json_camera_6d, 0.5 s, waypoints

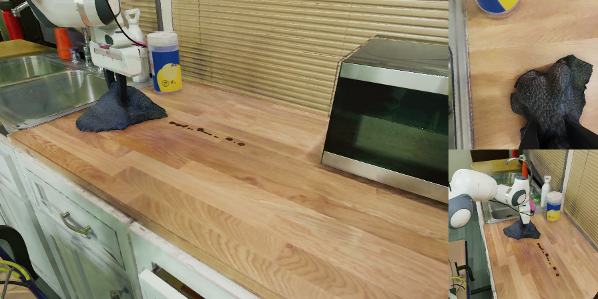R -319 -159 893, -1 86 51, 76 33 -55, 30. Camera 387, 1 -86 -51
{"arm": {"position": [-0.319, -0.159, 0.893], "rotation": [0.647, -0.386, 0.658, 0.762, 0.334, -0.554], "gripper": 0.030}}

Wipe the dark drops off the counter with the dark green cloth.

{"arm": {"position": [-0.279, -0.154, 0.891], "rotation": [0.647, -0.384, 0.658, 0.762, 0.338, -0.552], "gripper": 0.000}}
